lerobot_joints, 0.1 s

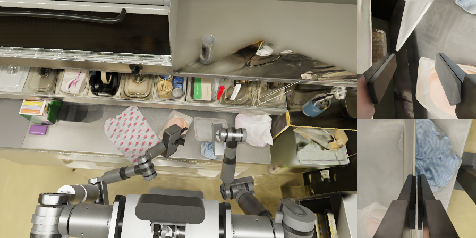R joints 126 -106 -96 -103 -18 129 85, 407 -195 130, 20 -5 -98, -98 -10 -19, 1. L joints -97 -92 165 -117 24 71 41, 435 -28 167, 62 -58 -52, -56 13 -82, 37. Camera 37 -19 1315, 38 2 -92, 7 -100 0
{"right_j1.pos": 126.4, "right_j2.pos": -105.7, "right_j3.pos": -96.2, "right_j4.pos": -102.8, "right_j5.pos": -18.4, "right_j6.pos": 129.3, "right_j7.pos": 85.0, "right_grip.pos": 1, "left_j1.pos": -97.3, "left_j2.pos": -92.2, "left_j3.pos": 164.8, "left_j4.pos": -117.0, "left_j5.pos": 24.1, "left_j6.pos": 70.9, "left_j7.pos": 41.3, "left_grip.pos": 47}

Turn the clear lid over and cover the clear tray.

{"right_j1.pos": 126.5, "right_j2.pos": -106.4, "right_j3.pos": -95.3, "right_j4.pos": -103.3, "right_j5.pos": -18.6, "right_j6.pos": 130.5, "right_j7.pos": 85.5, "right_grip.pos": 0, "left_j1.pos": -95.6, "left_j2.pos": -85.6, "left_j3.pos": 165.6, "left_j4.pos": -115.0, "left_j5.pos": 28.2, "left_j6.pos": 53.9, "left_j7.pos": 52.5, "left_grip.pos": 46}
